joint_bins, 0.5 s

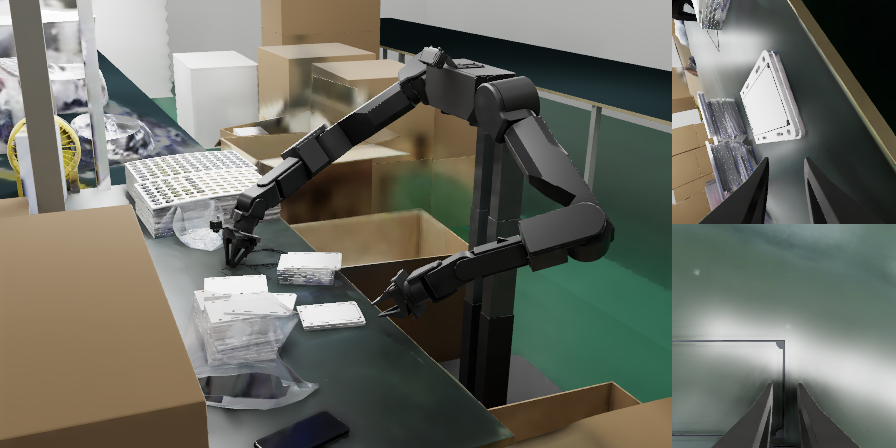R joints -50 25 69 -57 -61 -8 47, 586 -183 13, 41 16 -90, 36 -93 0, 19. L joints -6 -54 -25 100 -55 -13 19, 352 279 50, 59 -57 -57, -40 40 -82, 27. Camera 1004 1740 836, -33 -88 -34, -94 35 0

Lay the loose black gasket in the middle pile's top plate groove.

128 128 127 128 128 127 128 35 128 128 129 128 128 128 128 73
